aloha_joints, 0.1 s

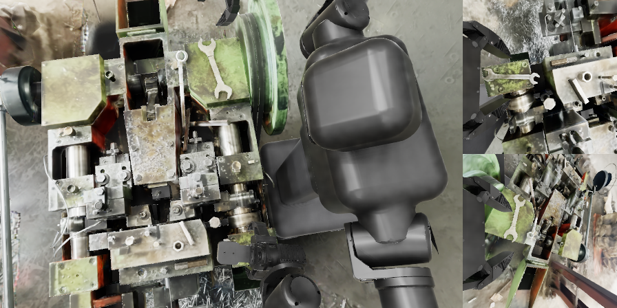R joints 63 -52 -99 -143 -73 81 36, 266 -434 157, 52 24 -82, 40 -92 -2, 94. L joints 25 107 9 -152 139 24 57, 248 219 3, 22 -7 -97, -23 -97 2, 94. Camera 290 164 913, -4 -24 -97, -99 15 0
[0.442, 1.863, 0.148, -2.650, 2.434, 0.411, 0.990, 1.00, 1.103, -0.916, -1.728, -2.495, -1.283, 1.406, 0.621, 1.00]

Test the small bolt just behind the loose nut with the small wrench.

[0.463, 1.896, 0.160, -2.650, 2.466, 0.388, 1.012, 1.00, 1.103, -0.916, -1.728, -2.495, -1.283, 1.406, 0.621, 1.00]
